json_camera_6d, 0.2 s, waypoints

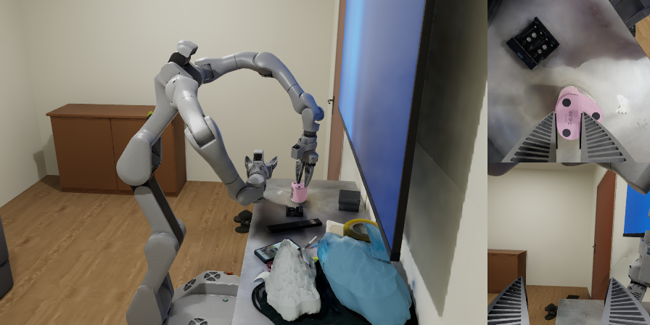R 78 -17 1901, 10 -34 93, 99 1 -11, 119. L 276 94 2038, -7 90 42, -69 -35 64, 35. Base. Camera 887, 0 -94 -34
{"right": {"position": [0.078, -0.017, 1.901], "rotation": [-0.030, -0.939, -0.344, 0.994, 0.008, -0.108], "gripper": 0.119}, "left": {"position": [0.276, 0.094, 2.038], "rotation": [-0.724, 0.242, -0.647, -0.686, -0.352, 0.636], "gripper": 0.035}, "base": [0.000, 0.000, 0.000]}

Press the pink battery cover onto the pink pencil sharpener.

{"right": {"position": [0.078, -0.017, 1.901], "rotation": [-0.030, -0.941, -0.337, 0.995, 0.004, -0.100], "gripper": 0.120}, "left": {"position": [0.276, 0.093, 2.038], "rotation": [-0.713, 0.245, -0.657, -0.697, -0.349, 0.626], "gripper": 0.024}, "base": [0.000, 0.000, 0.000]}
